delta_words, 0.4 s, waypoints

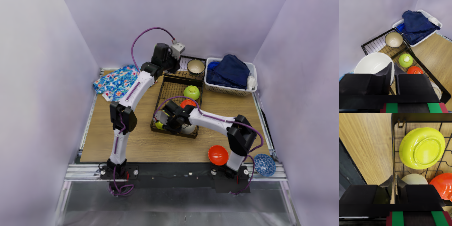R 24 875 376, -40 92 7, 19 1 98, 11. L 56 672 689, 65 39 65, 70 3 -72, 9. Camera 949, 1 87 49, 100 -1 0

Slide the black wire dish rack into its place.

R left 1 up 1 tipaway 0 close 11 L up 5 near 1 tipaway 0 close 9
